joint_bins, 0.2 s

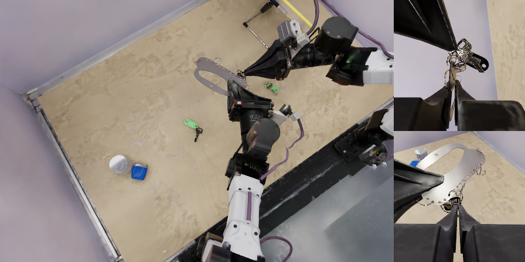R joints 25 82 45 29 -37 -4, 343 -37 222, 47 87 -12, 88 -48 -1, 2. L joints -53 84 39 35 -20 95, 333 21 222, 83 -53 -17, -8 20 -98, 5. Camera 159 252 809, 20 -14 -97, -55 -83 0

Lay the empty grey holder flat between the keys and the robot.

128 128 128 127 127 128 0 128 128 128 128 128 128 0
